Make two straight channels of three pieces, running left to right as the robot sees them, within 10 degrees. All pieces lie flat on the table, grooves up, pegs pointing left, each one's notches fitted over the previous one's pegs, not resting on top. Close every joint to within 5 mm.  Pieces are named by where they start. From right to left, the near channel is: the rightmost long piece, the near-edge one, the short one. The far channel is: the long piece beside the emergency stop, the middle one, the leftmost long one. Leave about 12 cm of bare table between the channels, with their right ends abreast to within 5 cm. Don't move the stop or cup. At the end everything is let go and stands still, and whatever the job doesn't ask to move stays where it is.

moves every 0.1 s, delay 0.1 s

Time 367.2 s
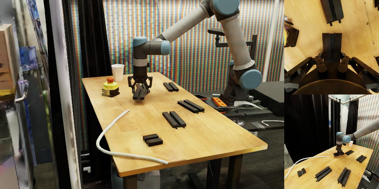C519 R498623607500600500599500488060

R499498500
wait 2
R503499503500497500490
R510501509500491500490
R520504518500484500490
R526506522500479500490
R526506522500479500490
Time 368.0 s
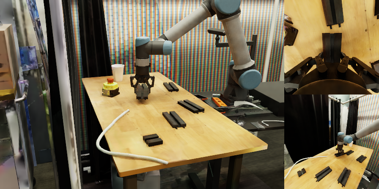C519 R503624610500600500600500501060

R519504515500485500490
R509502508500493500490
R503500502
hold
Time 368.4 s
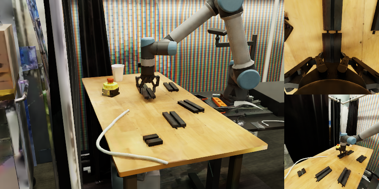C519 R509625615500600500598500518060

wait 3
R500503502
R500505503
R499506503
R500506502
R500506502
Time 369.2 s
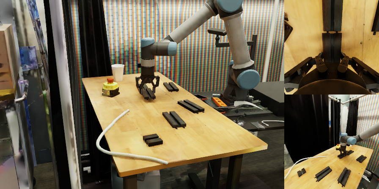C519 R509626616500600500598500518060

R500506503500501500490
R500506503
R500506502
R500505501
